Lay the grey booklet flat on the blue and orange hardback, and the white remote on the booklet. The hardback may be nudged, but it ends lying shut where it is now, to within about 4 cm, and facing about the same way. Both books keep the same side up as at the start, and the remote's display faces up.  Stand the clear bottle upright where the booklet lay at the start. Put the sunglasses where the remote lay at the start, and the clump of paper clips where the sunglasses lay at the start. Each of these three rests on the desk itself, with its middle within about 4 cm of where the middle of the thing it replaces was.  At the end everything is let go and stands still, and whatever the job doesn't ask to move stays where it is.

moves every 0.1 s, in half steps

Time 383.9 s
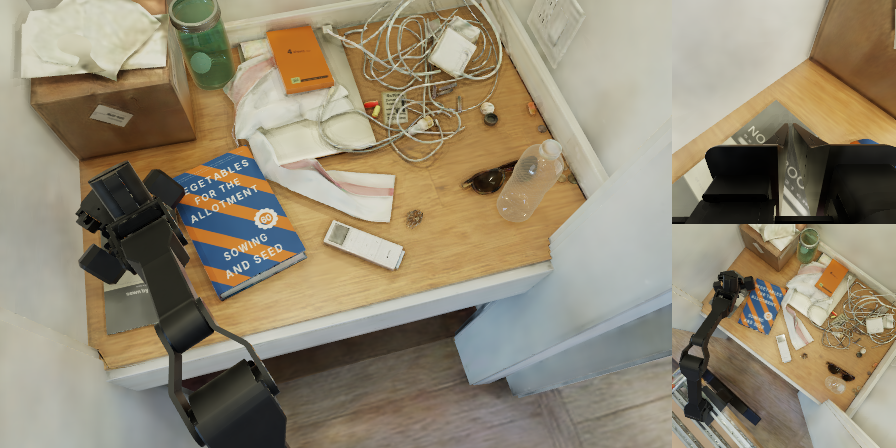C565 R408689341443569546553489584003

R451490577510500500495
R465490556508500501500
R483498527
R495500509
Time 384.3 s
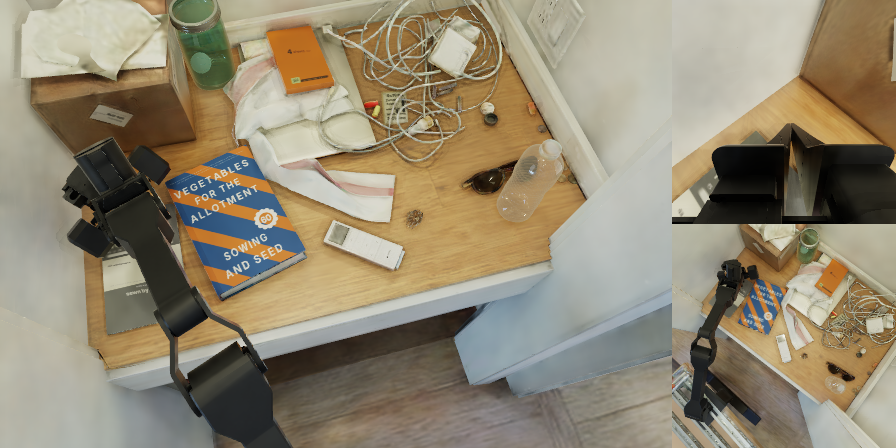C565 R402689351443567548553485583000

R498498501500500500506
hold
hold
hold
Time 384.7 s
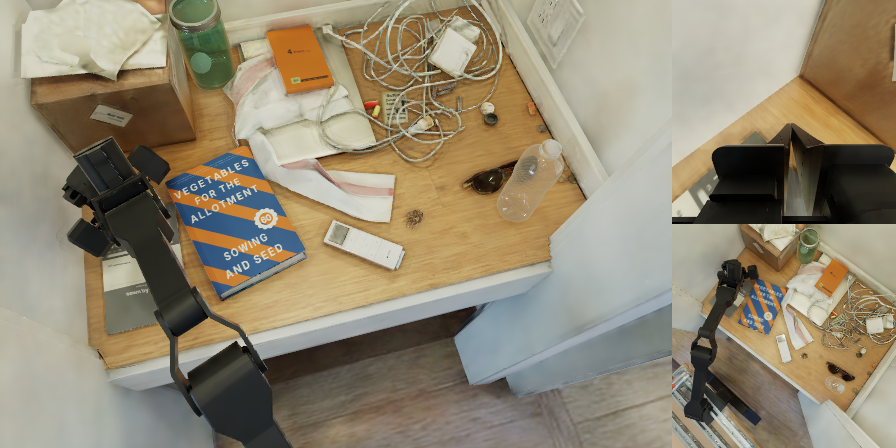C565 R402689351443567548553485583000

hold
R509508498493510501500
R516516498488520502500
R518520496487522503500
R515520496487520503500
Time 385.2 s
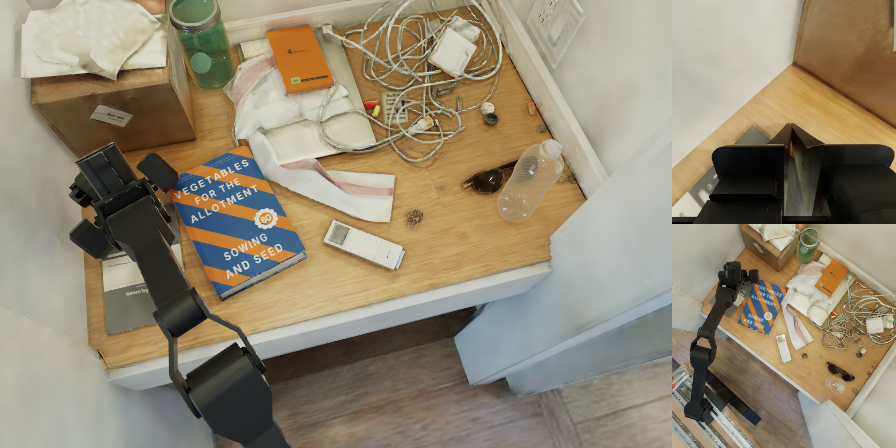C565 R405692350449570550563491577000

R509516498491512502500
R502516499
R499514496
R499512493
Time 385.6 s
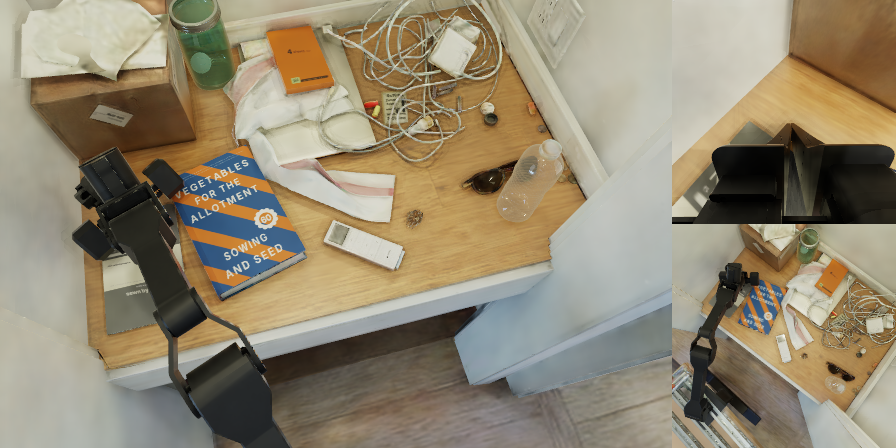C565 R406695350450571550566494575000

R503506488499498498500
R504506479495496494500
R506506475494494492500
R506506472491494492500
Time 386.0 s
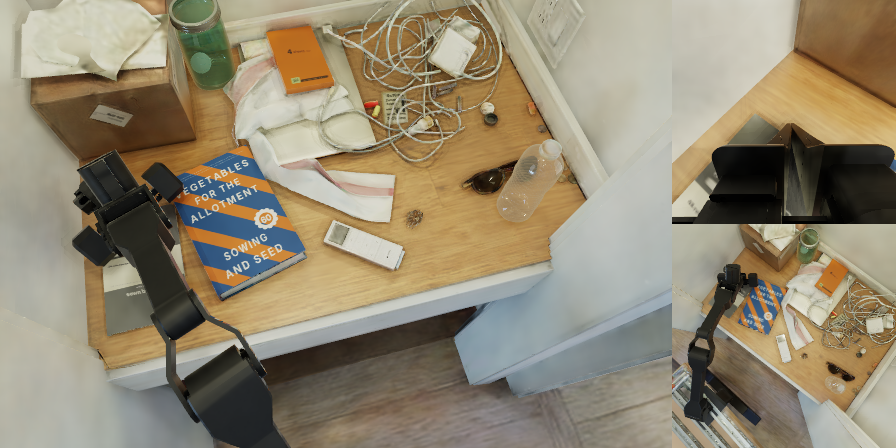C565 R407694347451573548564493576000

R508506468490494490500
R507508464488494489500
R507510461488492489500
R507508461488492489500
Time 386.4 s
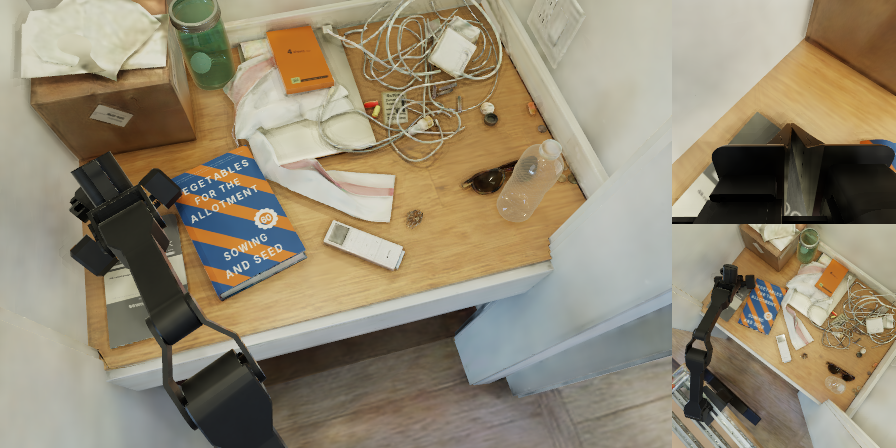C565 R409694341454579541561494579000

R504494473491496492500
R503476488
R507480509498514504500
R514488527500528510500
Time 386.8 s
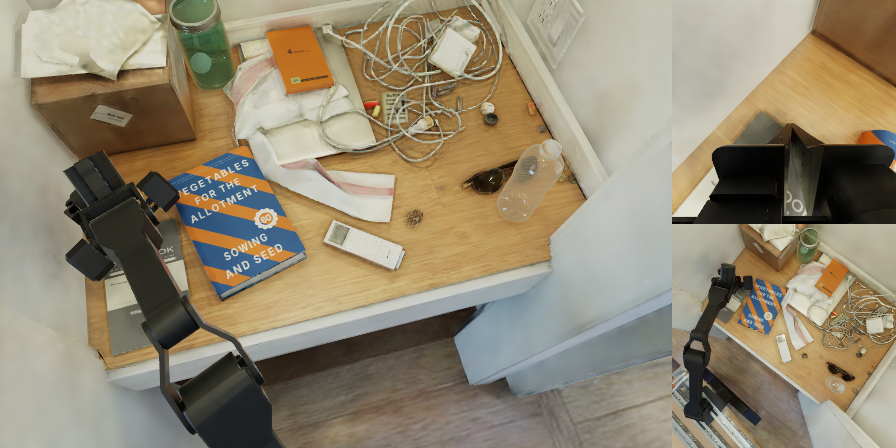C565 R409692338456582538561496579000

R515494532500534513500
R516496530499532511500
R508500517498518507500
R502500506500506503500
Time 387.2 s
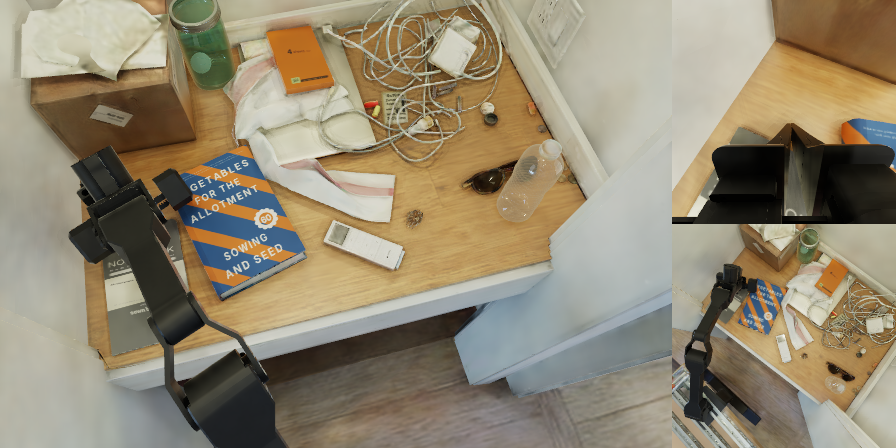C565 R412691344460579547577501564000

hold
hold
hold
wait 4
R490500497501492502500
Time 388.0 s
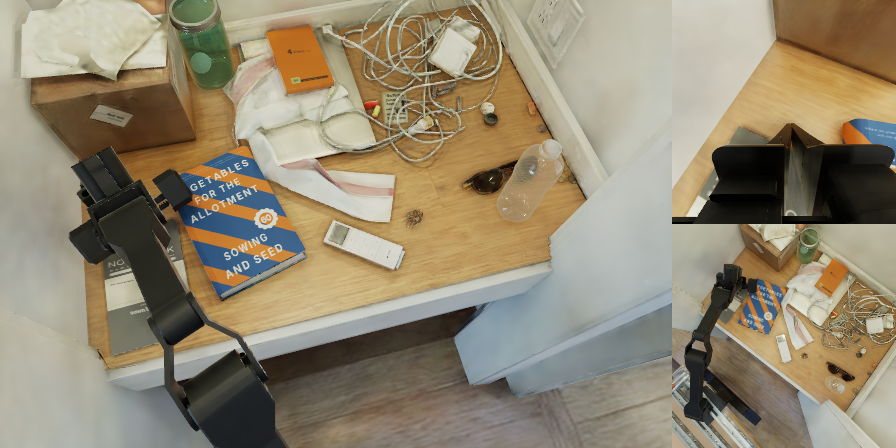C565 R412691344460579547576501565000

R482502494505482503500
R474506490507474505500
R470512488505470503500
R473506488504474505500
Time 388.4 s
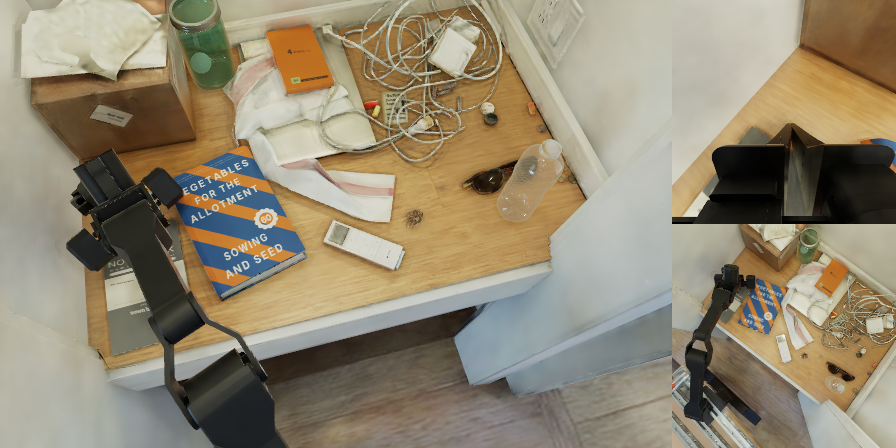C565 R407692342449575542564500577000

R478506492504478505500
R489512496501488502500
R495518497
R499516496
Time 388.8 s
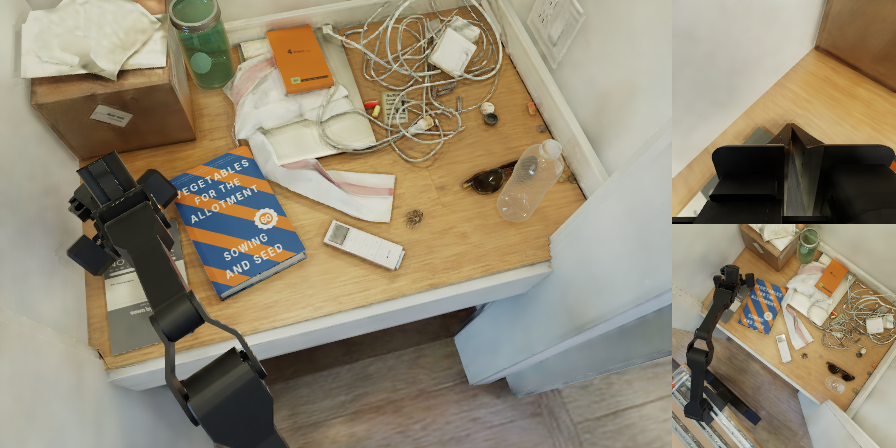C565 R405694341445574538558500582000

R503516495
R502510486498498497500
R505506481497498492500
R506506475495496491500
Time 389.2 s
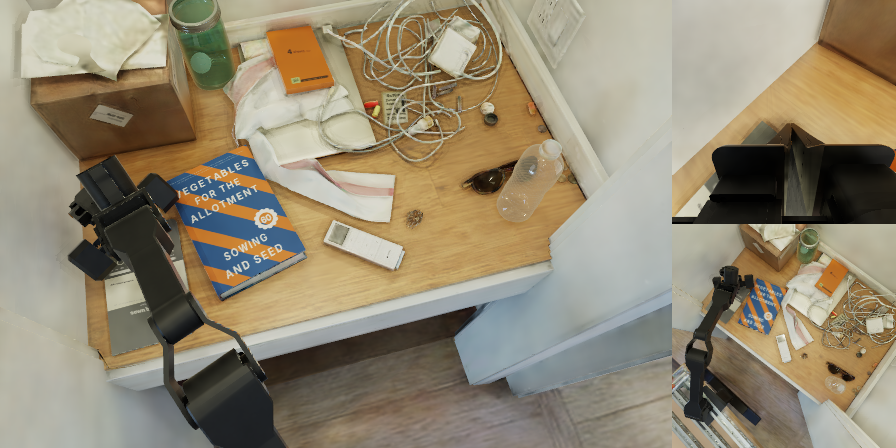C565 R405695339446576537557500582000

R504504473494496492500
R508506471493496491500
R507508467492494486500
R509510463490494485500
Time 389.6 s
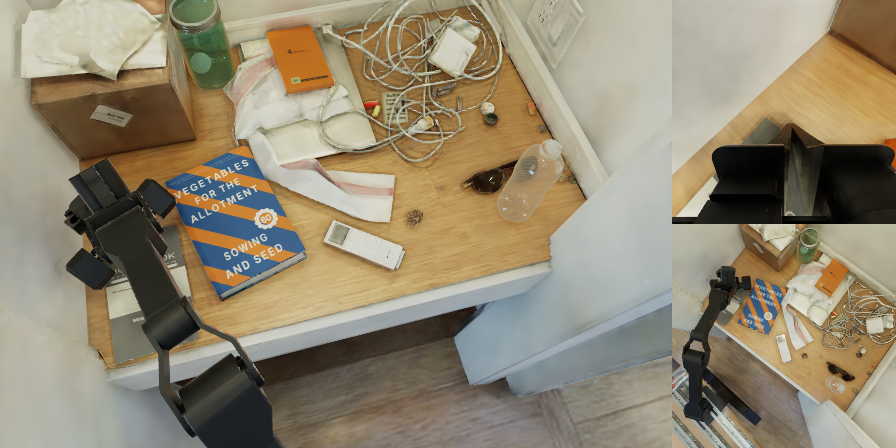C565 R407694334451581533554499584000

R510508461490494485500
R514510460490494485500
R514512460488492484500
R517512463489492486500
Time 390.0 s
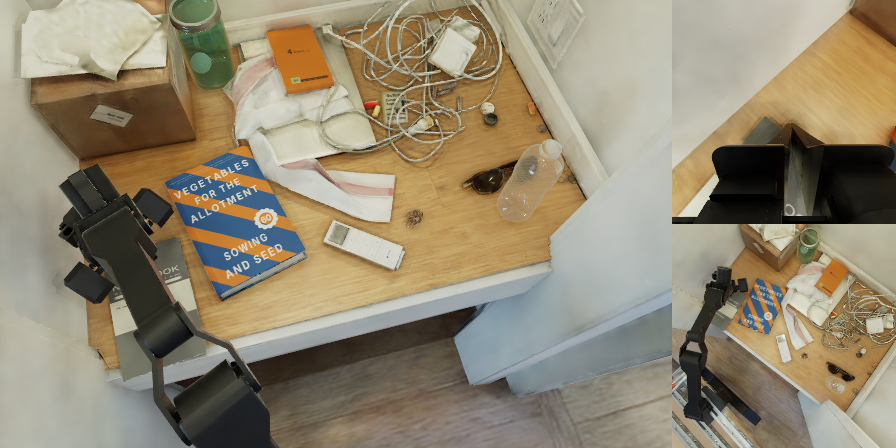C565 R409694327457587525550499587000

R517508463490494485500
R514510463494496489500
R514510466495498494500
R509492480
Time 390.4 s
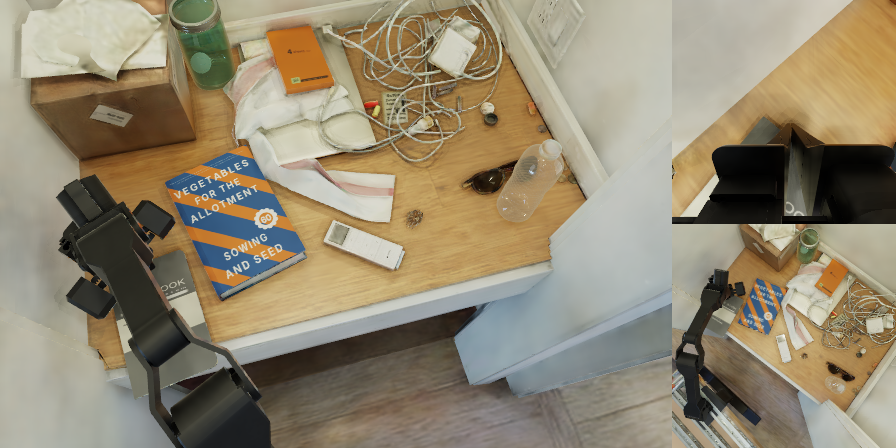C565 R412695320462590521548500588000

R503474490
R505456491497504502514
R506442488497508505505
R519454469491528520500
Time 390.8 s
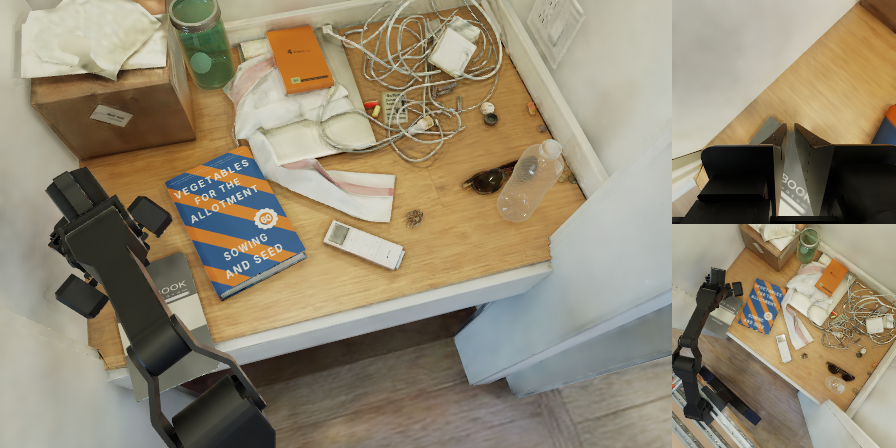C565 R413686318460589521552503586004

R534472453483544534500
R540490440478554543511
R540494438478556546511
R538492439481556546510
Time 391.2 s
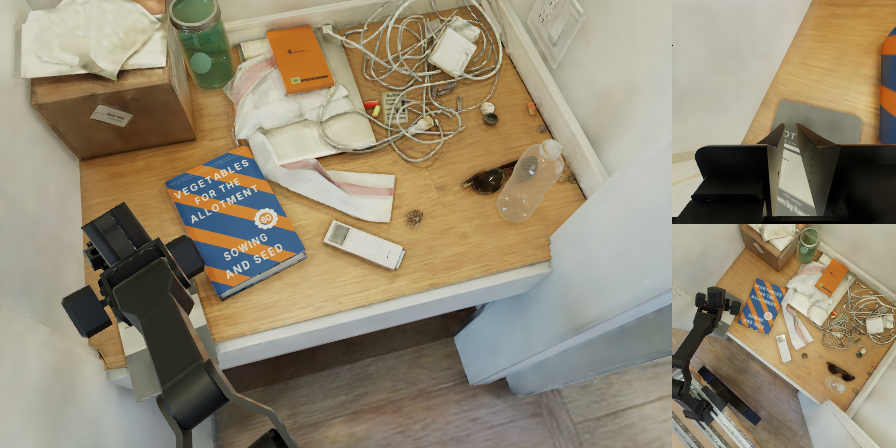C565 R421682306445579528575532558013

R540494438478558546500
R541494439476558544508
R541496439478556546507
R541496439479556545508
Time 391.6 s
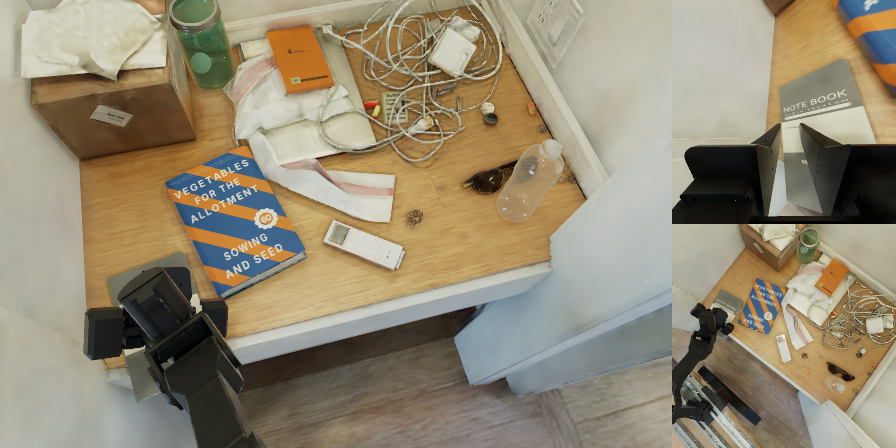C565 R427681296437567539577558525021

R543494438479558545505
R542492441479558545509
R544494440478558546506
R542498441478558546509
